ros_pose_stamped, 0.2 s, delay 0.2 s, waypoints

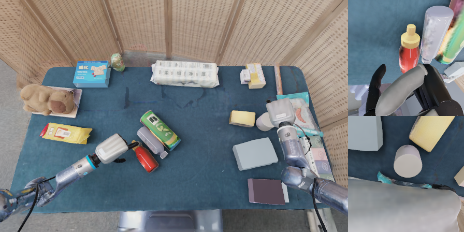R 523 -424 138, 9 -24 -97, 93 36 0, 87, tips -33 82 128, -50 156 132, -43 84 83, -61 79 76, -73 80 61. L 359 170 84, -15 -56 -81, 63 -69 36, 85, tips 20 81 133, 31 154 141, 29 76 82, 46 81 73, 59 83 56. Camera 226 -9 858, 36 1 -93, 3 -100 0
right_pose: {position: {x: 0.5229, y: -0.4237, z: 0.1384}, orientation: {x: 0.563, y: 0.816, z: -0.075, w: 0.107}}
right_gripper: {position: 0.0872}
right_thumb: {thumb_x: -0.0329, thumb_y: 0.0818, thumb_z: 0.1279}
right_index: {index_x: -0.0499, index_y: 0.1558, index_z: 0.1317}
right_middle: {middle_x: -0.0431, middle_y: 0.0842, middle_z: 0.0826}
right_ring: {ring_x: -0.0606, ring_y: 0.0792, ring_z: 0.0765}
right_little: {little_x: -0.0726, little_y: 0.0802, little_z: 0.0609}
left_pose: {position: {x: 0.3594, y: 0.1695, z: 0.0841}, orientation: {x: 0.904, y: 0.301, z: -0.166, w: 0.255}}
left_gripper: {position: 0.0846}
left_thumb: {thumb_x: 0.0199, thumb_y: 0.0806, thumb_z: 0.1330}
left_index: {index_x: 0.0314, index_y: 0.1541, index_z: 0.1413}
left_middle: {middle_x: 0.0286, middle_y: 0.0759, middle_z: 0.0819}
left_ring: {ring_x: 0.0460, ring_y: 0.0814, ring_z: 0.0728}
left_little: {little_x: 0.0592, little_y: 0.0828, little_z: 0.0560}

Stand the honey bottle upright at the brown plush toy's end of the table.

right_pose: {position: {x: 0.5234, y: -0.4223, z: 0.1385}, orientation: {x: 0.561, y: 0.817, z: -0.076, w: 0.108}}
right_gripper: {position: 0.0951}
right_thumb: {thumb_x: -0.0327, thumb_y: 0.0824, thumb_z: 0.1276}
right_index: {index_x: -0.0499, index_y: 0.1551, index_z: 0.1319}
left_pose: {position: {x: 0.3541, y: 0.1488, z: 0.0688}, orientation: {x: 0.905, y: 0.291, z: -0.167, w: 0.262}}
left_gripper: {position: 0.0878}
left_thumb: {thumb_x: 0.0196, thumb_y: 0.0818, thumb_z: 0.1321}
left_index: {index_x: 0.0317, index_y: 0.1525, index_z: 0.1415}
